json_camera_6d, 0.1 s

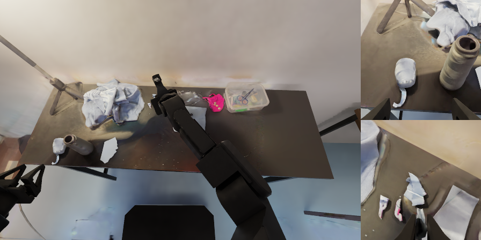R -80 -91 702, -33 -29 90, 88 -44 18, 10. L -445 145 503, 1 -57 82, 100 -1 -1, 55. Camera 659, -2 -43 -90
{"right": {"position": [-0.080, -0.091, 0.702], "rotation": [-0.343, -0.852, -0.397, 0.880, -0.439, 0.181], "gripper": 0.010}, "left": {"position": [-0.445, 0.145, 0.503], "rotation": [-0.012, -0.821, -0.570, 1.000, -0.006, -0.013], "gripper": 0.055}}

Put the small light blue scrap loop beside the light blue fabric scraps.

{"right": {"position": [-0.106, -0.096, 0.717], "rotation": [-0.361, -0.853, -0.377, 0.874, -0.450, 0.182], "gripper": 0.008}, "left": {"position": [-0.445, 0.145, 0.503], "rotation": [-0.015, -0.821, -0.571, 1.000, -0.008, -0.014], "gripper": 0.056}}
